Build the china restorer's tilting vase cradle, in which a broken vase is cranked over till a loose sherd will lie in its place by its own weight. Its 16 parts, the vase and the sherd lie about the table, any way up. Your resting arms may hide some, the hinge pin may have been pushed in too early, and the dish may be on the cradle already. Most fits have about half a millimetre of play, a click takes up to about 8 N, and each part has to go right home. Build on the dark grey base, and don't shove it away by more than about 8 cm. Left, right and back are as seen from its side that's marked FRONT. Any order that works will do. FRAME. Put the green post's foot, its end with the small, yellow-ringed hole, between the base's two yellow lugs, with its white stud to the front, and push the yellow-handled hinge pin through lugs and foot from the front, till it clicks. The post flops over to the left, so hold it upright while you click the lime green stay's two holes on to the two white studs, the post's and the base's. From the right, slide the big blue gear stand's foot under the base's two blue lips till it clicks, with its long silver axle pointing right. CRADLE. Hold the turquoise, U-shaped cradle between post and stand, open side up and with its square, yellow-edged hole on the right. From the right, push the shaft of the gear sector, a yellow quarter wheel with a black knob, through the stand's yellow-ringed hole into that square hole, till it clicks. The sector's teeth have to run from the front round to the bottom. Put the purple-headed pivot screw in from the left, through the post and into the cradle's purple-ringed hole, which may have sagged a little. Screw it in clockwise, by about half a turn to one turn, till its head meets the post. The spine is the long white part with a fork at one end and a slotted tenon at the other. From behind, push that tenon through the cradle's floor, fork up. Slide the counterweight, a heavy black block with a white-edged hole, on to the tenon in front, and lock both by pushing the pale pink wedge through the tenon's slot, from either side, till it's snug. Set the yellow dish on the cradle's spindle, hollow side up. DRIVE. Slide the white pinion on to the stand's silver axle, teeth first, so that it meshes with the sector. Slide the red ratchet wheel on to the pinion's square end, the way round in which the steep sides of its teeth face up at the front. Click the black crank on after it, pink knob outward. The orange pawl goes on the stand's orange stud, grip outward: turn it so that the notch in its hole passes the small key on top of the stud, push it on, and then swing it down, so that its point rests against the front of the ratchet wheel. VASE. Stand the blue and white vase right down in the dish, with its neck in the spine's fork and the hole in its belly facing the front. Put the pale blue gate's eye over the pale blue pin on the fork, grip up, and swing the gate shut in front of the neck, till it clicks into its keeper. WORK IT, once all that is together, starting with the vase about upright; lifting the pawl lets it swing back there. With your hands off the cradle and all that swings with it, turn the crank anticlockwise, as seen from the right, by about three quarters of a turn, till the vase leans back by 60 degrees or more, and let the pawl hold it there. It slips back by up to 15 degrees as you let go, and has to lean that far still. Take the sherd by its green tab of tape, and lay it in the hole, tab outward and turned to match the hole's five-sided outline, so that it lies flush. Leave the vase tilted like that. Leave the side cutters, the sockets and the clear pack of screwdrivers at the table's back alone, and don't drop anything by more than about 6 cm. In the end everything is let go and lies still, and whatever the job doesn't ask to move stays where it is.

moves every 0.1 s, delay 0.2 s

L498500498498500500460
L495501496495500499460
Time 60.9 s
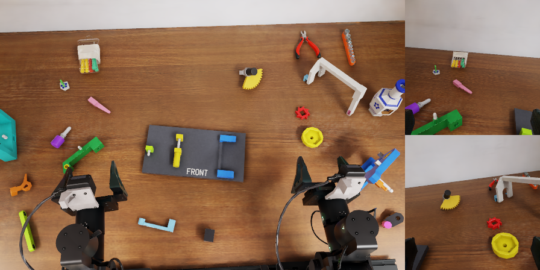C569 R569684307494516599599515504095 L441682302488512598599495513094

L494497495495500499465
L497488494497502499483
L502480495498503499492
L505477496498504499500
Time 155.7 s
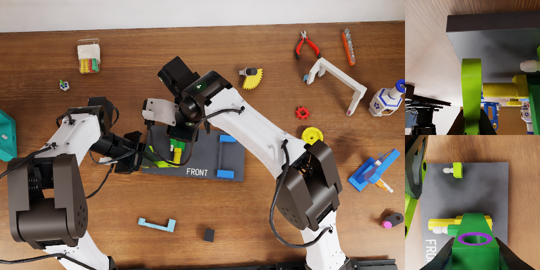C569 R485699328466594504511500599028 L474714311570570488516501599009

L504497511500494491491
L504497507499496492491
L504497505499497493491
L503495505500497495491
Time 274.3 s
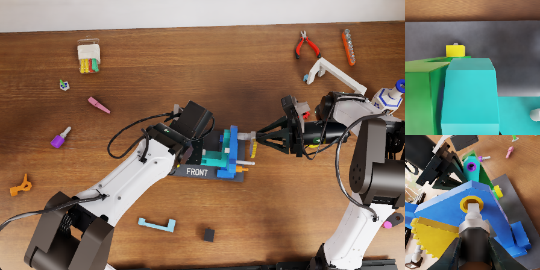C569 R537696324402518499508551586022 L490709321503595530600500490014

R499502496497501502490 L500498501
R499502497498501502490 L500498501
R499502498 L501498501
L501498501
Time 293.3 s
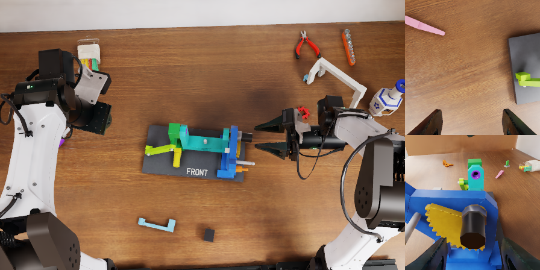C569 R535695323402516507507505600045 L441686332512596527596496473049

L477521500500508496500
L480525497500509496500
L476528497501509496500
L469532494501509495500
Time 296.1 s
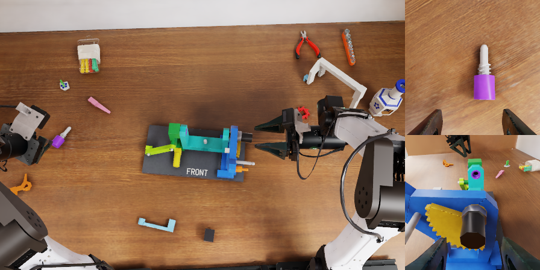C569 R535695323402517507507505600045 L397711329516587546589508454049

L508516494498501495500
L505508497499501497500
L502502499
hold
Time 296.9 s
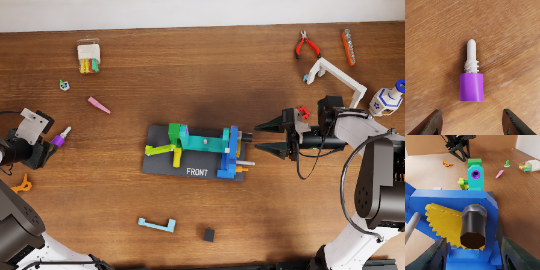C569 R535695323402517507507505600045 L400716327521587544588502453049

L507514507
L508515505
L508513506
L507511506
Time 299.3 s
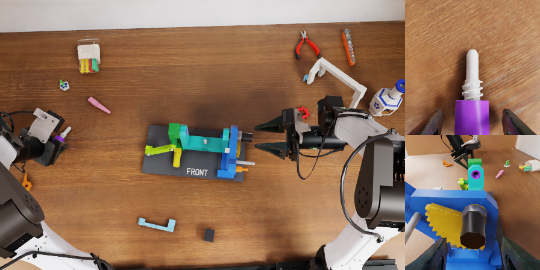C569 R535695323402517507507505600045 L402725332520587545589503454049

L501500500500501500482
L501499500500501500487
L500499500500501500487
L500499500500501500487
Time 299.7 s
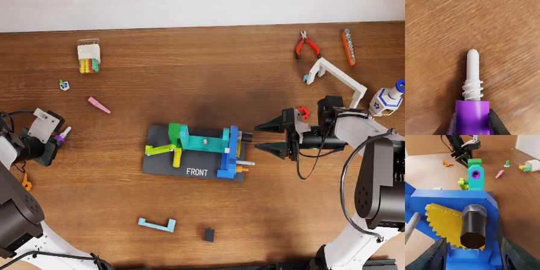C569 R535695323402517507507505600045 L402726332520587545588504454023

hold
hold
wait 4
L499499501
L500499502
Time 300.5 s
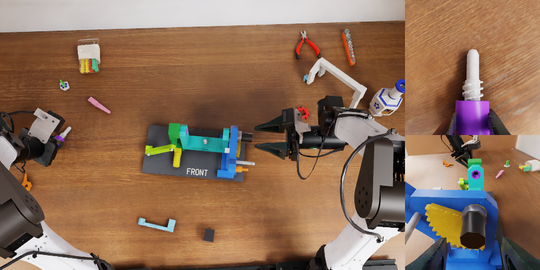C569 R535695323402517507507505600045 L402726332520587545588504453023

L500499501
L500499501
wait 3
L504483502501502500490
L509468504501505500490
L519463509504512501490
L524460517509519504490
L530462520512523504490
L533465518513525503490
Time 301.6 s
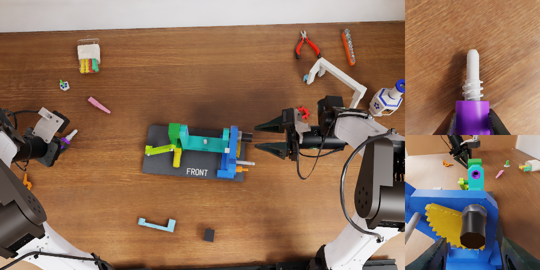C569 R535695323402517507507505600045 L408723330527589538585497447023

L535468515513525502490
L535467514513525501490
L536466513514525501490
L536466512515525500490
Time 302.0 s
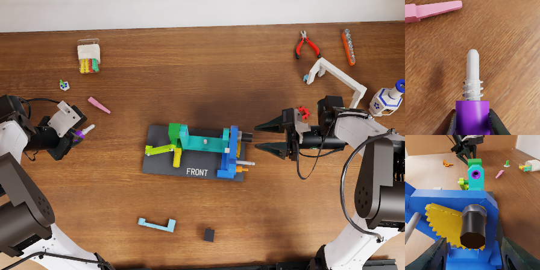C569 R535695323402517507507505600045 L420718333536587534569500427023

L537466510515525500490
L537466509515525499490
L538466508516525499490
L538466506516525498490
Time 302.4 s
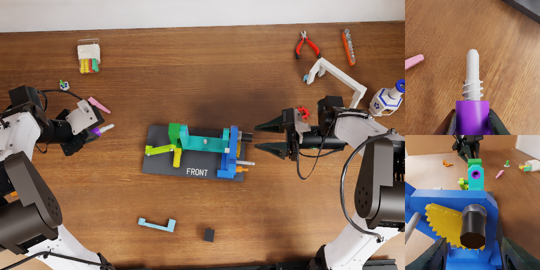C569 R535695323402517507507505600045 L433714334546584528548503412023

L539466504516525497490
L540465503517525496490
L539466502517523496490
L536467501516521496490
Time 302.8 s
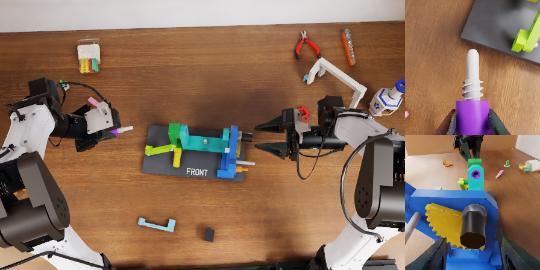C569 R535695323402517507507505600045 L446709333556581520523508403023

L529469502515517496490
L524473503513512497490
L520475503511508497490
L518477502509506497490
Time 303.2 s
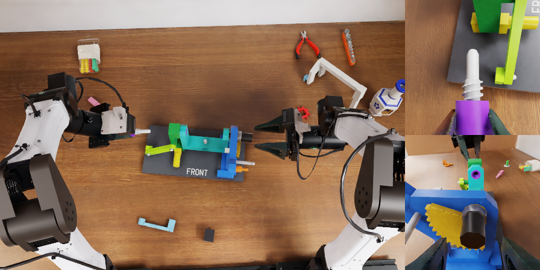C569 R535695323402517507507505600045 L457705331562577514503515401023

L515479502508504497490
L513481502508503498490
L511482501507503498490
L511483500506503497490
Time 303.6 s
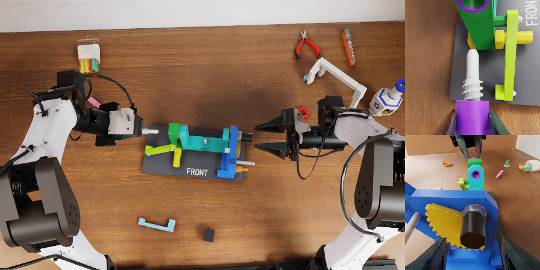C569 R535695323402517507507505600045 L462703331564576512496519402023

L511484500506503497490
L511484500506502497490
L509485500506502498490
L506485500505501498490
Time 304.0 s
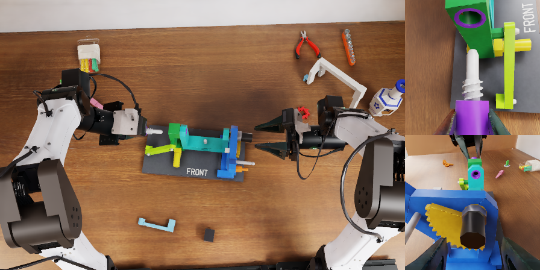C569 R535695323402517507507505600045 L465702331565575511493520402023

L504486500505500498490
L503487500505500498490
L503487500505500498490
L503487500505500498490
L503490500504500498490
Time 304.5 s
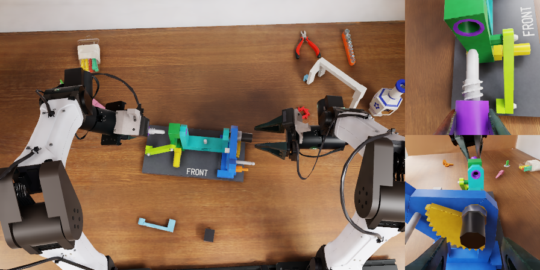C569 R535695323402517507507505600045 L466701331565575511492521403023

L502496499
L501501498
L500502498
hold
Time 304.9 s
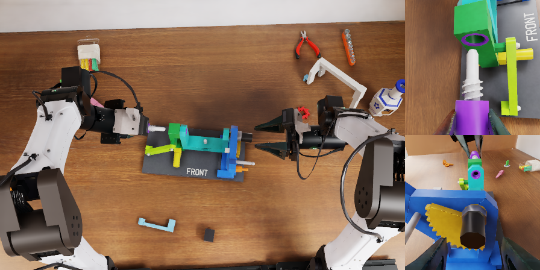C569 R535695323402517507507505600045 L467698331566574514492526404023

hold
hold
L502501500499499500490
L504501500
L507500499
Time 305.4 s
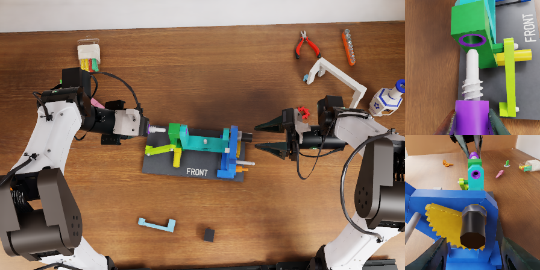C569 R535695323402517507507505600045 L467698331566573514492525404023

L508499499
L508499499
L508499499499497500490
L508500498498497500490
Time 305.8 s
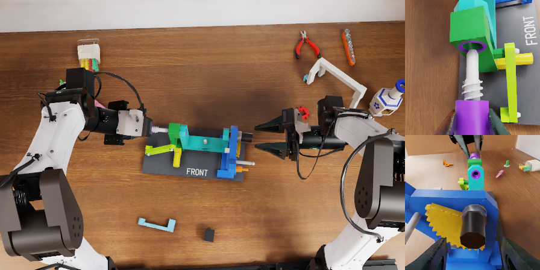C569 R535695323402517507507505600045 L469698331567573514492526404023

L508499498497497500490
L505500499498498500490
L502500500
hold
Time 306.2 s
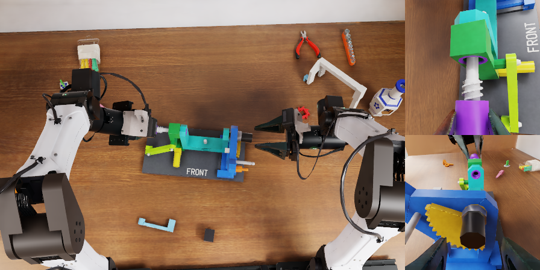C569 R535695323402517507507505600045 L472698330567573515493526404023

hold
hold
L502500499
L505500499
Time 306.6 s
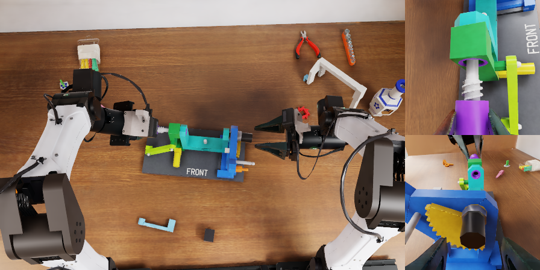C569 R535695323402517507507505600045 L472698330567573515493526404023

L506500499
L506500499498499501490
L506501499
L506501499
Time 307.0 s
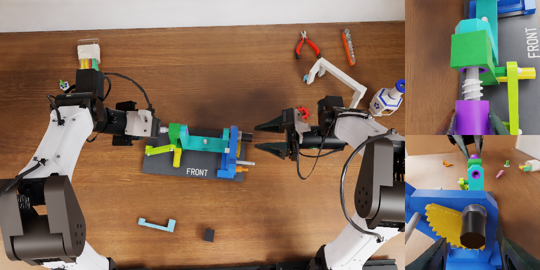C569 R535695323402517507507505600045 L474698330567573515493526404023

L505501499
L504500499
L503500500
L504500500
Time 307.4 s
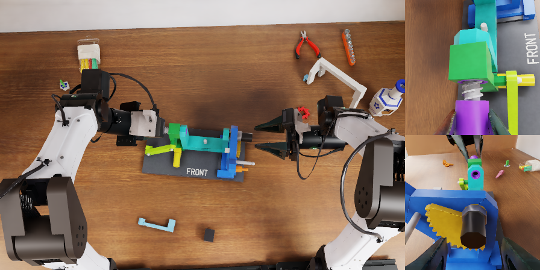C569 R535695323402517507507505600045 L476698330567573514494524403023

L505500499
L506501499
L507501498
L508501498
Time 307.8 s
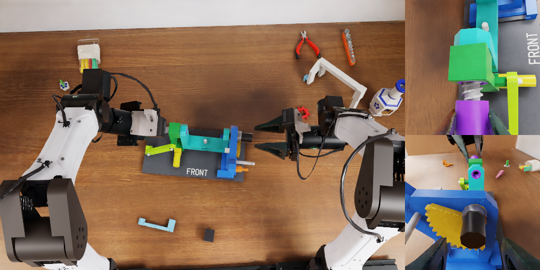C569 R535695323402517507507505600045 L476698330566574515495525403023

L505500499
L503501500
L503501500
L503501499
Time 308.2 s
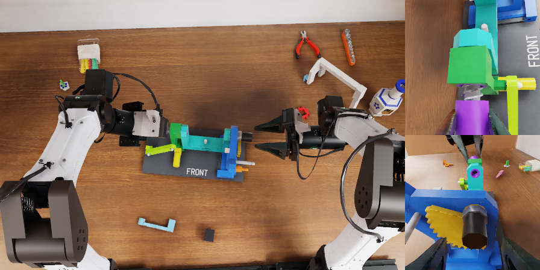C569 R535695323402517507507505600045 L478698330566574515494525403023

L503501499
L503501499
L503501499
L503501499
L503501499
L503501499
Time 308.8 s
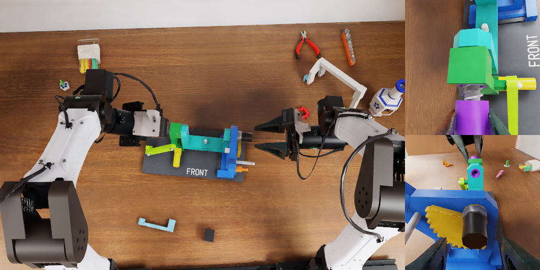C569 R535695323402517507507505600045 L478698330565574515494525403023

L503501499
L503501499
L503501499
L503501499499500499524
L503501499499500499524
L501501499499500500515
L493501502
L492501502
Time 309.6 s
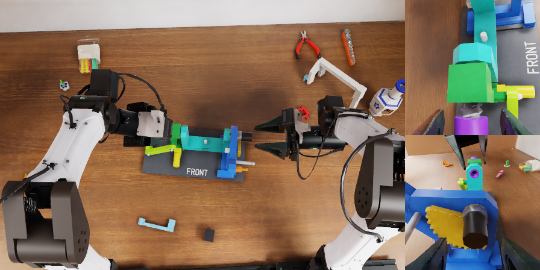C569 R535695323402517507507505600045 L480698329567573514493524403046

L494501502
L492499501
L490496501
L489494501
L490490502
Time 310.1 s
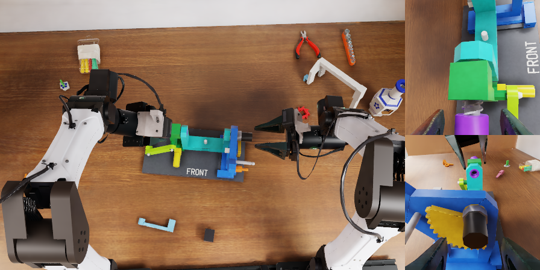C569 R535695323402517507507505600045 L479698329567573514494523403046

L488484504504501501500
L485478505506501501500
L488478508507501501500
L493481509508501501500
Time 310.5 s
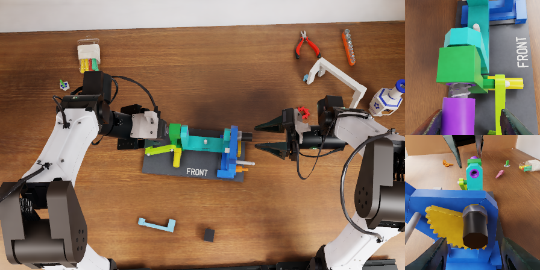C569 R535695323402517507507505600045 L476698327566574511495519402046

L498484508507502501500
L499486507506502501500
L499486507506501501500
L499487507506501501500
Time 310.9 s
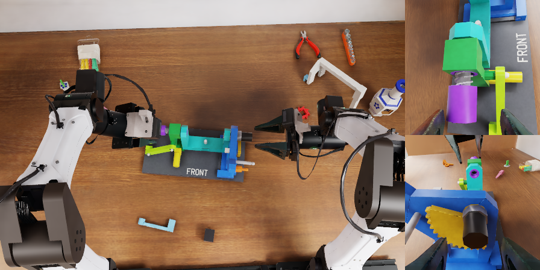C569 R535695323402517507507505600045 L474696327566574512495520402046

L499489506505501500500
L499493504
L499498501
hold
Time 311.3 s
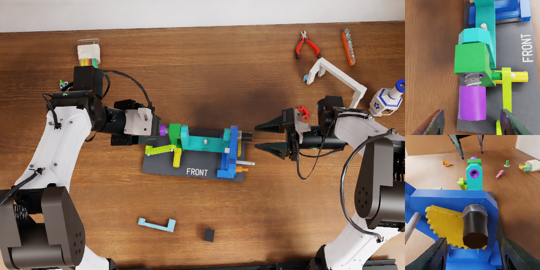C569 R535695323402517507507505600045 L474693329566574515494525403046

hold
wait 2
L493490498495496498500
L485481496491492497500
L486478501489488495500
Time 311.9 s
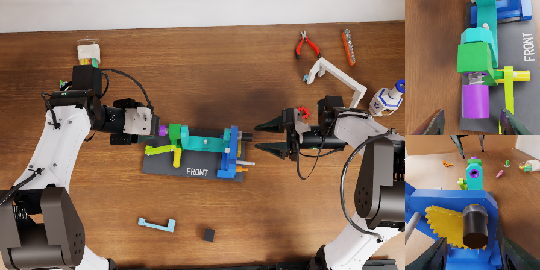C569 R535695323402517507507505600045 L473692329566574515494524403046

L493482504486485494500
L499488502483484493500
L501491502480482492500
L501494503478481492500
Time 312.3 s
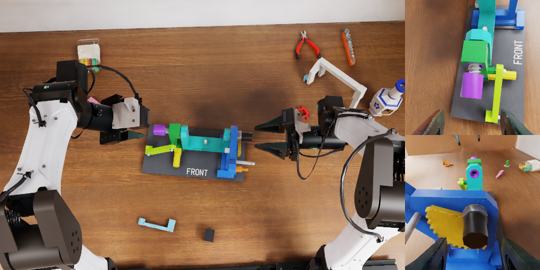C569 R535695323402517507507505600045 L469686327567573513506513401046

L501495503477481492500
L501498504476481492500
L501501504475481491500
L501504505475481491500
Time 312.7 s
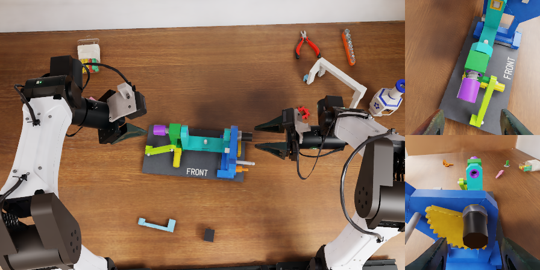C569 R535695323402517507507505600045 L469680327570570513523495403046

L501504505474481492500
L501504505474482492500
L501505505474482492500
L500506505474482492500
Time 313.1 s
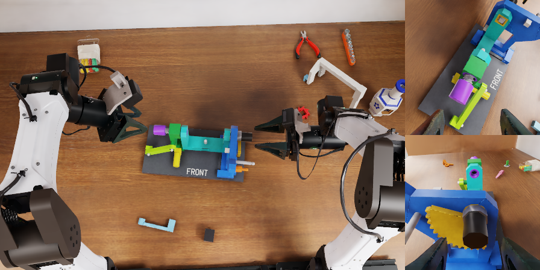C569 R535695323402517507507505600045 L469678327573567510538473412046

L500506505474482492500
L500507506474482492500
L500507506474482492500
L500508506473482493500
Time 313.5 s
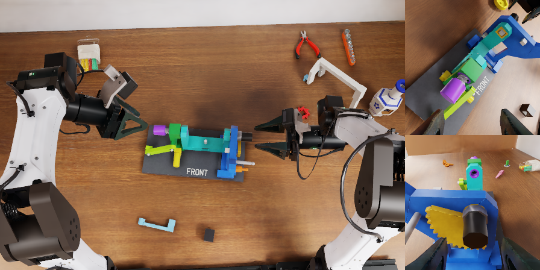C569 R535695323402517507507505600045 L469677327576564509549452427046

L500508506473482493500
L500509506473483493500
L500510506473483492500
L500510507473483492500
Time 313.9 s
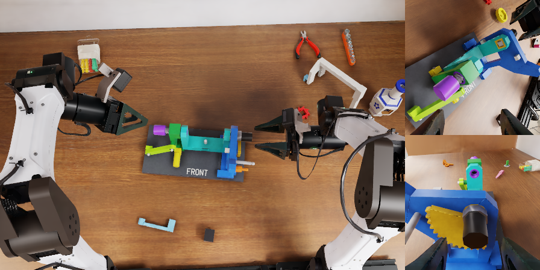C569 R535695323402517507507505600045 L468677328579561508556435449046

L500510506472483492500
L500510506472483492500
L499511507472483493500
L499511507472484493500
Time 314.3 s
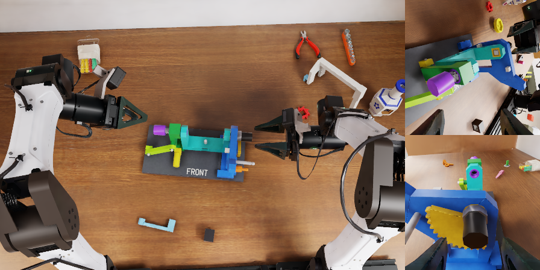C569 R535695323402517507507505600045 L468678329582557508557422474046

L499512507472484493500
L499512507472484492500
L499512506471484492500
L499513506471485492500
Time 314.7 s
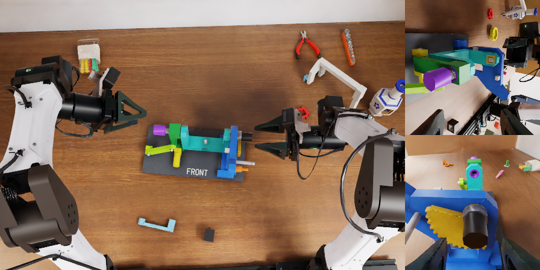C569 R535695323402517507507505600045 L468678330584553508553415501046

L499513506471485492500
L499513507471485493500
L498513506471485493500
L498514506471486492500
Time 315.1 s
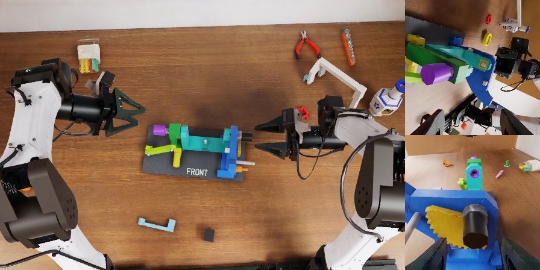C569 R535695323402517507507505600045 L467679330587549509545415529046

L498514506470486492500
L498515506470486492500
L498515506470486492500
L498515506470486492500
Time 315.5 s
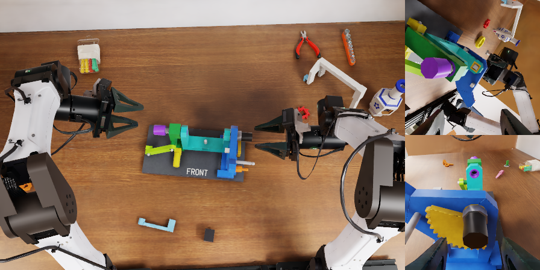C569 R535695323402517507507505600045 L467680331589545509534423554046

L498516506470487492500
L499517505469487492500
L498518505469488492500
L498518504469488492500
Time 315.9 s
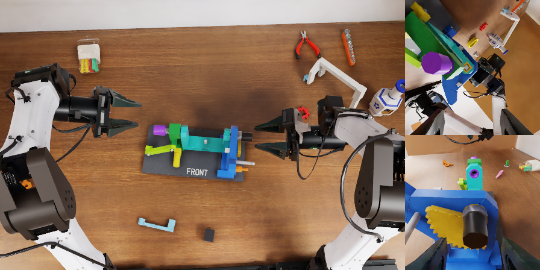C569 R535695323402517507507505600045 L466682332591541510520436574046

L498519504469488492500
L498518504469488492500
L499519504468488491500
L498521503468488491500
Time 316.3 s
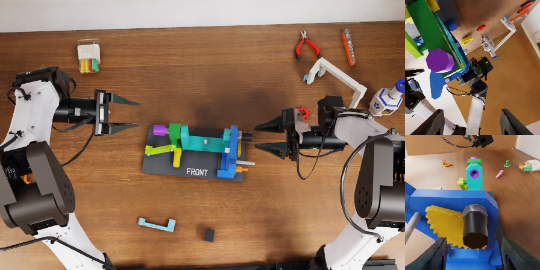C569 R535695323402517507507505600045 L465683333592537511507456589046

L498523502468489491500
L499521501475492493500
L501520500481495495500
L501517499487497497500
